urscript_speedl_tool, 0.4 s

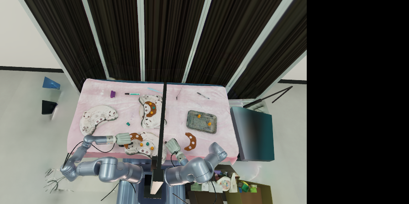R 171 1307 382, -5 99 16, -71 -14 69, 51, tips -23 87 127, -37 132 140, -40 79 98, -50 82 79, -68 78 74. L -173 1297 384, 4 98 -17, 97 0 23, 32, tips -10 91 117, 6 122 141, 15 78 86, 28 81 72, 46 79 68. Camera 1382, 2 86 51, 100 -3 0

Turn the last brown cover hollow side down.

speedl(in_tool([-0.104, -0.091, 0.001, 0.12, -0.63, 0.19]), a=5) # right
rq_move(118) # right
set_thumb([0.000, 0.000, 0.000]) # right
set_index([0.000, 0.000, 0.000]) # right
set_middle([0.000, 0.000, 0.000]) # right
set_ring([0.000, 0.000, 0.000]) # right
set_little([0.000, 0.000, 0.000]) # right
speedl(in_tool([-0.012, 0.076, -0.006, 0.10, 0.01, 0.66]), a=5) # left
rq_move(216) # left
set_thumb([0.000, 0.000, 0.000]) # left
set_index([0.000, 0.000, 0.000]) # left
set_middle([0.000, 0.000, 0.000]) # left
set_ring([0.000, 0.000, 0.000]) # left
set_little([0.000, 0.000, 0.000]) # left
